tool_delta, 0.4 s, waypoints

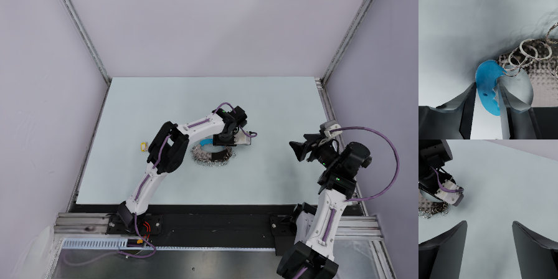R 310 727 439, -48 14 87, 87 1 48, 59. L 26 935 560, 5 97 24, -7 25 -97, 27. Camera 952, -1 85 52, 100 1 0

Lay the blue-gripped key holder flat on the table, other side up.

R500499500501500500501 L513502496499503499473
